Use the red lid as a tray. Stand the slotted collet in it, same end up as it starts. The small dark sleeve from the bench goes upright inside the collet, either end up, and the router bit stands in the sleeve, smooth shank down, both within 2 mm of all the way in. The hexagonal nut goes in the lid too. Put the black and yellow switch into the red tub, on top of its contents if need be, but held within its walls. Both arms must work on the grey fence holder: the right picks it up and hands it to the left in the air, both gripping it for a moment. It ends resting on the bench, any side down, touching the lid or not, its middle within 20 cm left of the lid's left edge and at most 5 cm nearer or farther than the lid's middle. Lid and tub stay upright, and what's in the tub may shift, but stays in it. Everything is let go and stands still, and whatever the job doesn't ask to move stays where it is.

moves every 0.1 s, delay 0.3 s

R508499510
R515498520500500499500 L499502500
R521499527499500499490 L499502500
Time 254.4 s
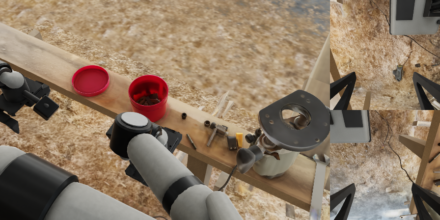C554 R495693348503600502548496588089e517606274 L414695383499600494451494413089e341607368

R520499530499499499490
R522499531500500498495
R511499520
R510500520500499500490e499501516
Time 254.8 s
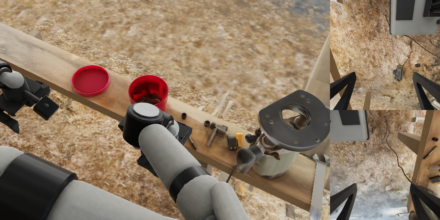C554 R503693354504600500550498587081e518608278 L414695383499600494451494413089e341607368

R517500525499499499490e498502520
R523500530499501498495
R510499520
R510500521500499499490
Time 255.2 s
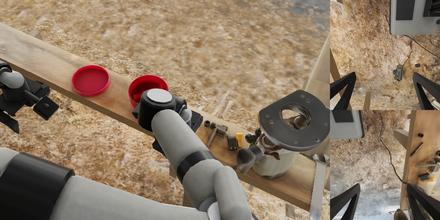C554 R510694363506600499551498586071e518610284 L414695383499600494451494413089e341607368

R517502525499499499490
R523502531499500498495
R511501520
R508504519499499500500
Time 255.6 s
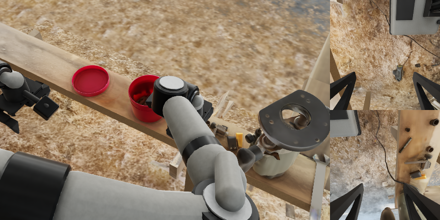C554 R518695371508600497552499585060e517612291 L414695383499600494451494413089e341607368

R516507524499499499500
R523509528499500498500
R509508517
R506511516499499500500
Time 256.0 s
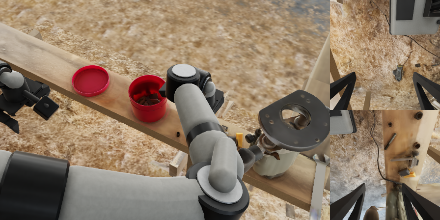C554 R526696380510599495553499585057e515616299 L414695383499600494451494413089e341607368

R511513519
R514514519499500499500
R508513514
R501508511
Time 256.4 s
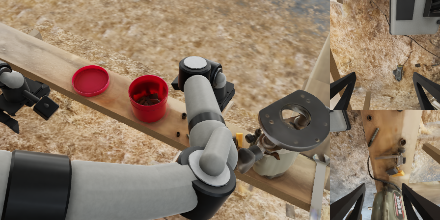C554 R534699388512599494554499584057e512620307 L414695383499600494451494413089e341607368

R500508508
R502510506499499500500
R502511504
R498509505
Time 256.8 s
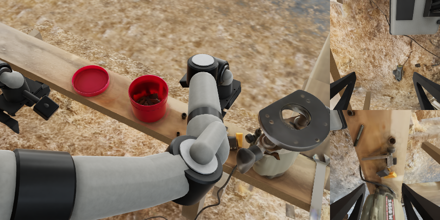C554 R538703392513599492555499584057e509624313 L414695383499600494451494413089e341607368

R498506505
R500505505
R501505504
R500505504
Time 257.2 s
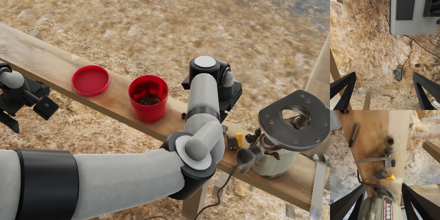C554 R539707393513599491555500584057e507626316 L414695383499600494451494413089e341607368

R500505504
R499504504
R499502504
R499500504
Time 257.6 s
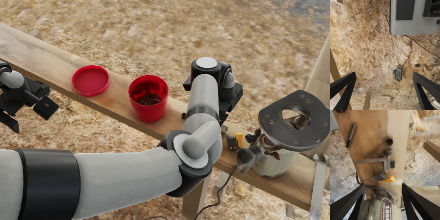C554 R540709393513599490555501583057e506627318 L414695383499600494451494413089e341607368

R499499504
R499500503
R499500504
R499500502
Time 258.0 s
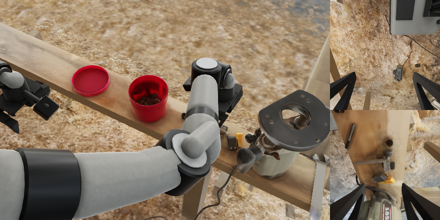C554 R540710393512599490555502584057e506628318 L414695383499600494451494413089e341607368

hold
hold
hold
R502508502499501499494
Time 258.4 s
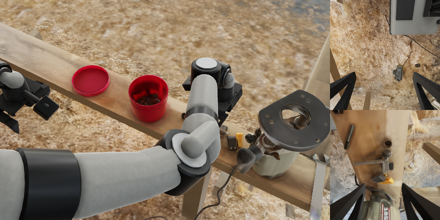C554 R540710394513599491554501584057e505628319 L414695383499600494451494413089e341607368

R503516505499501499494
R500523505500500500490
R497524504500499501494
R498518502
R498513501
R499511502
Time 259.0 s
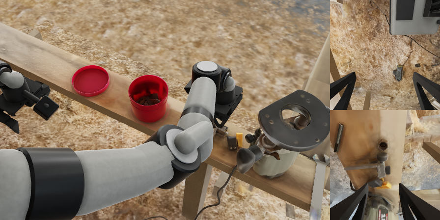C554 R542716396514599491555500584046e502631323 L414695383499600494451494413089e341607368

R500511501
R499510500
R497506501
R498504501
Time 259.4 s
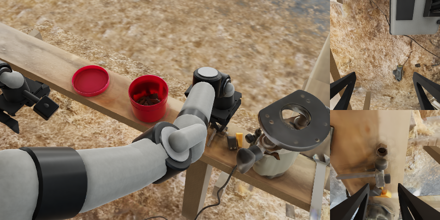C554 R542721396514599490555500584045e499633326 L414695383499600494451494413089e341607368

R500504501
R500506500
R499507500
R498504501
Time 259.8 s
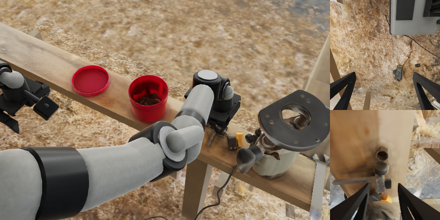C554 R542723396514599490555501584045e498635327 L414695383499600494451494413089e341607368

R498503501
R499502501
R498502501500500500460
R498502500500500500460
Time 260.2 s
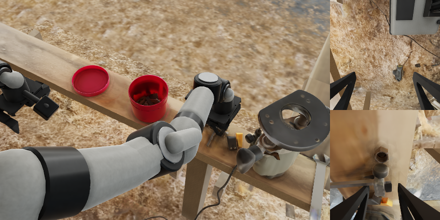C554 R543725395514599490555501584045e497636328 L414695383499600494451494413089e341607368

R499501500500500500470
R499500500500500501476
R499500500500500501476
R499501500500500500476
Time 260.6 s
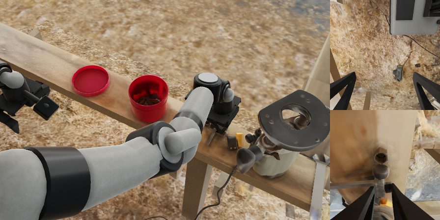C554 R543726396514599490555500584025e496636328 L414695383499600494451494413089e341607368

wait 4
R499500500 L506498501500499499500
R499499500 L512497502500498498500
R500498500 L516495503501498497500
R501498499 L515496503501497497500e509498506
L508499501e507494503
R500497499 L509497504502498497490
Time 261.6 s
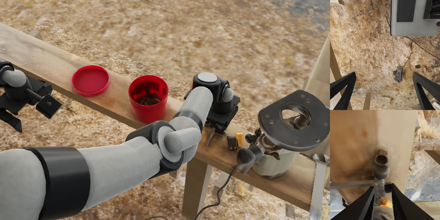C554 R542726396514599491554500584025e496636328 L417694383501600494452495413089e342607369

R500496499 L514496505502496495490
R501495500 L516496504502495494495
R503494500 L515499501501495494500e505502504
R503494499 L514500499500495494500e505500503
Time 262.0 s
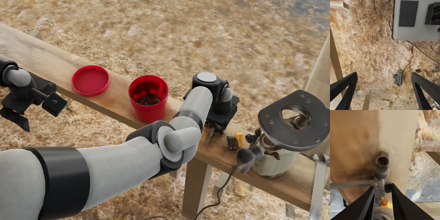C554 R541726396513599491554501584025e496636328 L421694384505600495455498411082e344607371

R503494500 L510499500500498497500
R504493500 L511497504502498496490
R504491500 L515497504502496494490
R505489501 L517497503502495494494
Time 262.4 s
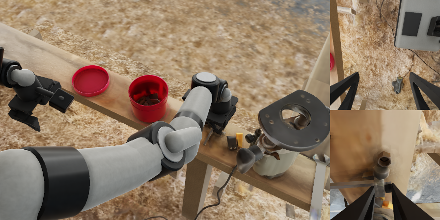C554 R541726396513599491554501584025e497635327 L426694384513599495461501408079e346609372

R505488501 L513501498500495495500e507503504
R505489501500501499490 L515500499500496494500e507501504
R504491500 L510499502501498497500
R503490500500502500490 L512497504502497496490
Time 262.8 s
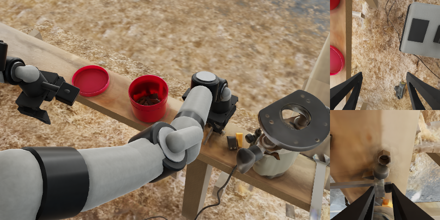C554 R540724396513599491554501584025e498635327 L432692386520598500467506406069e347611373

R503487500 L515498502501496494490
R504486500500503500490 L516499503501495494495
R504485500 L514502499500495495500e507504504
R503486500500502499490 L515500500501495495500e508502504
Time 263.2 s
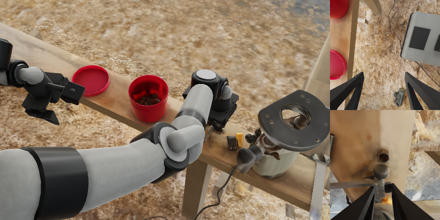C554 R540723396512599491555500583025e499634326 L437691386527596502472510405061e349612374

R503489500 L509499502501498497500
R502487500500503500490 L513497503501498495490
R501484499500505500490 L515498504501496494490
R500481501501505500490 L518497503502495493494
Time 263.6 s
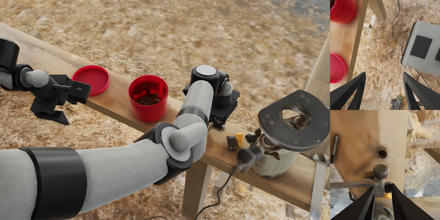C554 R540719397512599492557500582025e500632325 L442692386532595504479511403058e350615376

R500480502501505500490 L516502498500495494500
R500482500501505500490 L516501500501495494500e507507503
R502487500500503500490 L511500501500497496500e506500502
R501487500500503500490 L510500500500498497490
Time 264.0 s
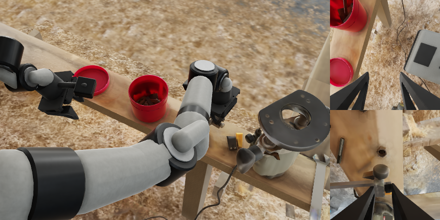C554 R539715397510599492562500578025e501631324 L447691387539592508485515402048e352618377

R497484501501504500490 L515497503502496494490
R496481501501506501490 L518497503502495493494
R497481502501505501490 L516501500500496494500
R498482501501505500490 L516501500500496494500
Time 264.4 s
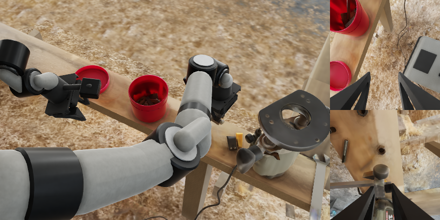C554 R538711397509599493566499575025e502629323 L452691388544589511491517402040e354621377

R499487499500503500490 L512499501500497495500
R498488499500503500490 L512499501500497495492
R496486499500505501490 L514500502501495495492
R494484501501506501490 L516500502501495494500
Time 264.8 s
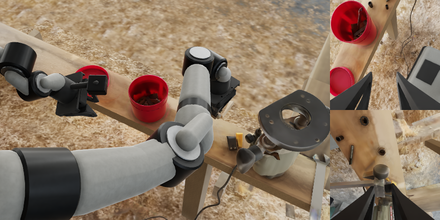C554 R536706399507600494571499570025e503627322 L458691388550585515497519402037e356625378

R494482502501505500490 L517500500500495493500
R495483501501505500490 L516499502501495494500
R498488500500503501490 L511500501501497496500
R497490499500503501490 L512500500500497495500e504520497
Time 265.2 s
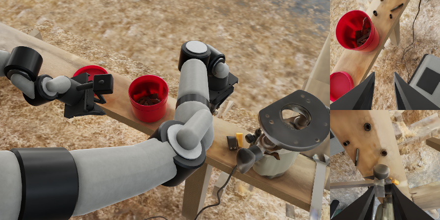C554 R533702399506600495576499565025e504626321 L463690389555581519504520402029e358630378

R494491499500504500490 L513500503501495494500e505527495
R492490500500504500490 L515501501501495495500
R491489502501504501490 L515503498500496495500
R490489501501504501490 L516501498500495493500
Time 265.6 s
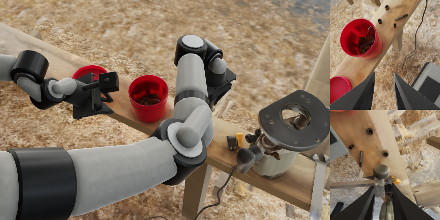C554 R531699399505600496579499561025e504624321 L468690391559577524512521403029e361637377

R493491501 L508503497499497497500e507535484
R495493500500502500490 L510502497499497497500
R494495499500504500490 L514501498500497495500
R490496500501504501490 L516499501501495493500
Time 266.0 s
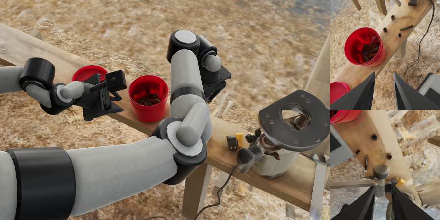C554 R527697400503600497582499557025e504624321 L473691391563572529519521404029e364652373

R490496502501503501490 L515501502501494494500e513528481
R490497501501503501490e499496502 L515503500500495495500
R494497500 L510502500500497496500
R495497501500502499490 L509501503501496496500
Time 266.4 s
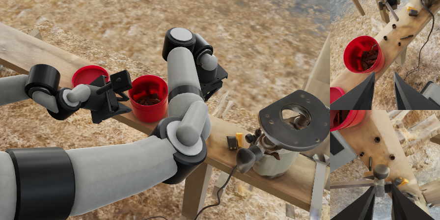C554 R525696400502600497585500553025e504623321 L479690391567567532525521405029e368660368

R495497503501503499490 L511501504501495495500e512522481
R492498504 L514501502500495494500e515523478
R492499502501502500490 L514503499499497495500
R492500501 L512503499499497496500
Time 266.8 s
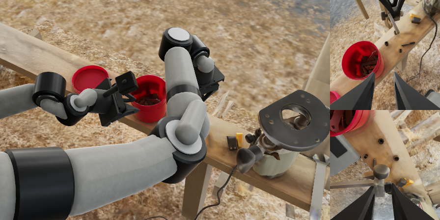C554 R522696399501600497587501549025e504623322 L484690392569562537531521407029e372667363

R493500502501502500490 L511501501500497496500e512514483
R495499502 L507499501500498497500e510515481
R495500502 L506502498499499497500
R497500501501501501490 L506504500500498498500
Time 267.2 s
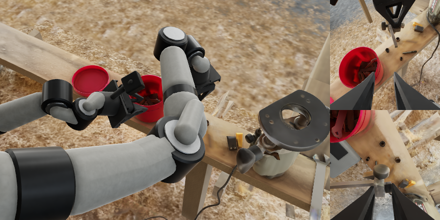C554 R520697400501600497589500546025e503624322 L488691393571558541537519409029e376673357

R497501501 L508502501500498498500
R497500501 L507501502500498498500e511510484
R498500501 L506501501e511512481
R497500502500501500490 L506504498498499498500
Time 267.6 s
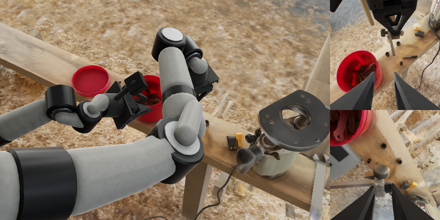C554 R519698400500600498589500545024e503625322 L491691393572555543540518410029e380677352

R497500502 L505502500
R497499502 L505500502500499498500
R500500500 L505501503e509507485
R501500500501502499490 L504502503500498499500e510509482
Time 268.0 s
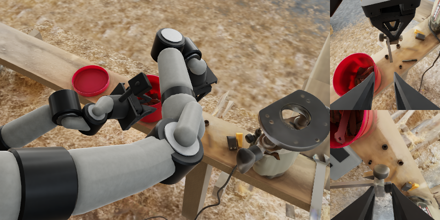C554 R518699400500600498589501545024e503626322 L494692393572554544542517411029e383680347

R501500500 L505503499499498498500
R500500500 L504502500
R499499500 L504503501
R499499501 L505501502500498498500e508504488
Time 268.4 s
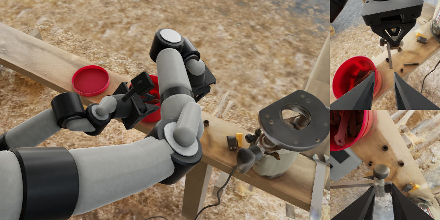C554 R518699400500600499590500544024e503627323 L496692394572552546544517412029e386682343

R498499501500501500490 L505500502e510505485
L505501498
R498498502 L502501500
R500498501
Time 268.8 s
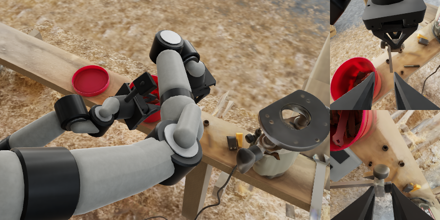C554 R518700400500600499590500543024e503627322 L497692394572551547546517413029e388683341

R501498501
R501498500
R500498500
R500498501
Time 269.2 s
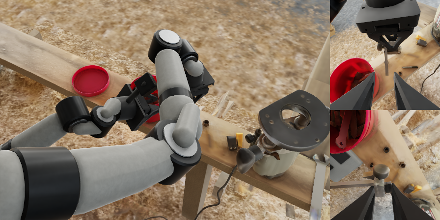C554 R517700400500600499590501543024e502627323 L498692394572550547546516413029e390684339

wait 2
L502502501
L505504502500499499500
L506504502
L505503502
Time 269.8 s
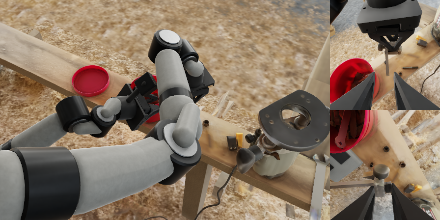C554 R517700400500600499590501543024e502627323 L498692394573550547546516413029e390684339

L504502503500499500500e509502492
L504501503e509502491
L504502500
L503502500499499500500
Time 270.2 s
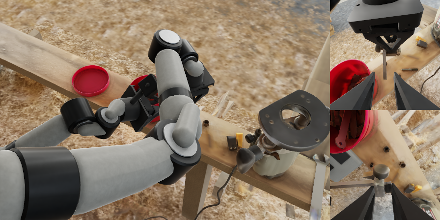C554 R517700400500600499590501543024e502627323 L500694395573550548547515413029e392684338

L503502501
L504502502
L503503503
L503501504
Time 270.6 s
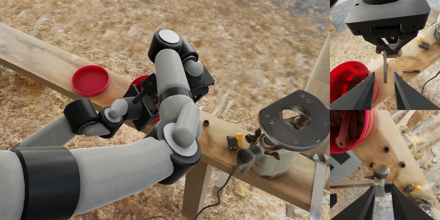C554 R517700400500600499590501543024e502627323 L502695396572550548547515413029e394684336

L503500504
L503500502e505501495
L503500502e505501494
L504500502
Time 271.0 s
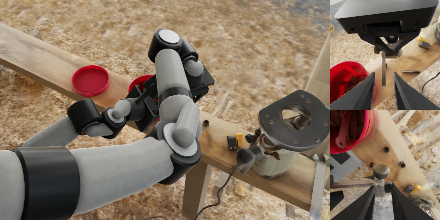C554 R517700400500600499590501543024e502627323 L503697396572551548548514413029e396684336

L502502501500500499470
L500501501500499499470
L500500500500500500485
L499501500500500501495
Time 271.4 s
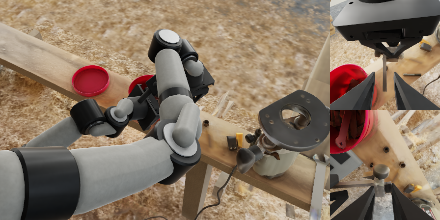C554 R517700400500600499590501543024e502627323 L504696398572550548548515414022e397684335

L499501500500499501495
L499500500500499500495
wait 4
R501500499500500500522
R501500499500500500522
R500500499500500500519
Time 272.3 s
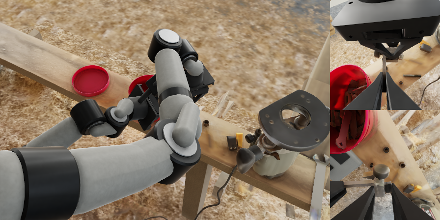C554 R517700401500600499590500543024e502627323 L504696398572549548548514414005e398684335

hold
hold
hold
hold
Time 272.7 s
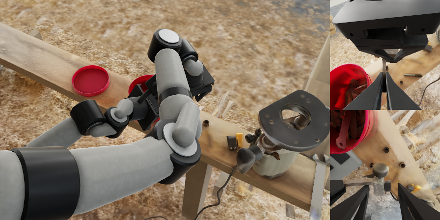C554 R517700401500600499590500543045e502627323 L504697398572549549549514414005e398684335

R500498500
R500495500
R500489500
R501485500
R502488499
R501490498 L494499502
R500490497 L489498504
